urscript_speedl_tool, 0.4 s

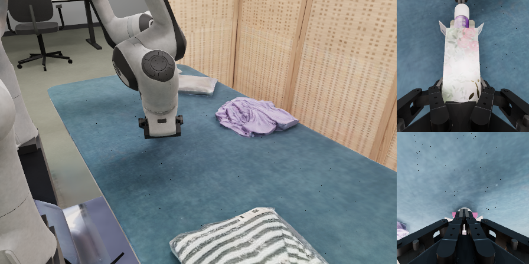R -110 462 822, -9 81 59, -99 1 -16, 1. L -138 474 1008, 6 86 -50, -99 -1 -13, 53. Camera 517, 0 49 87, 100 0 0

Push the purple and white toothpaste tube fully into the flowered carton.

speedl(in_tool([-0.091, 0.000, 0.064, 0.01, 0.00, -0.01]), a=5) # right
rq_move(255) # right
speedl(in_tool([-0.002, 0.000, -0.002, 0.00, 0.00, 0.00]), a=5) # left
rq_move(213) # left
